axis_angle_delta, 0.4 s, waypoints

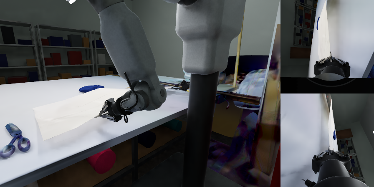R 362 -244 51, 81 54 -25, 28 1 96, 9. L 203 469 57, 89 13 -44, -40 -22 -89, 9. Camera -350 724 297, 73 -64 -24, -66 -75 0

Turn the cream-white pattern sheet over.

right position: -0.1 -0.5 -0.4; rotation: -0.94 0.19 -0.29 0.8; gripper: 0.0
left position: -0.1 0.6 -0.1; rotation: 0.98 0.21 0.07 0.8; gripper: 0.0
